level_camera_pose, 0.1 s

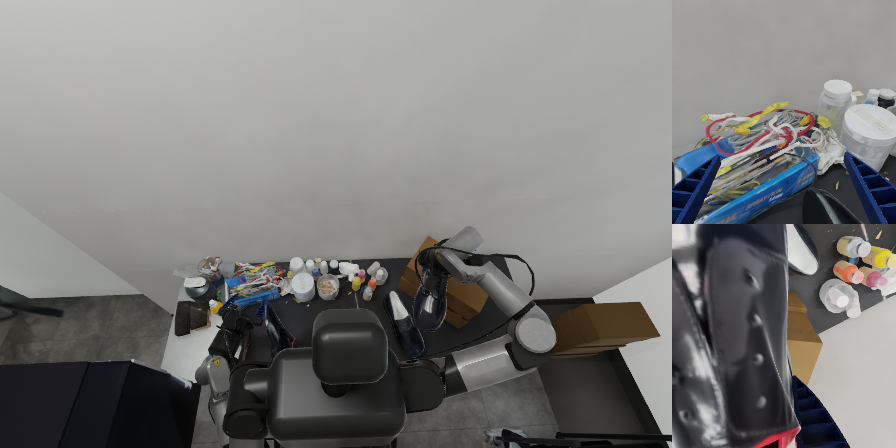R 340 1023 485, -2 98 22, -89 -11 43, 9. L -318 1157 412, 24 26 93, 97 0 -25, 102. Camera 1352, 1 84 55, 100 -1 0
R585756371498598522411489543009 L420789353524526593597500475102

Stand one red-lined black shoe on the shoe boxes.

R591756377496597523405489530000
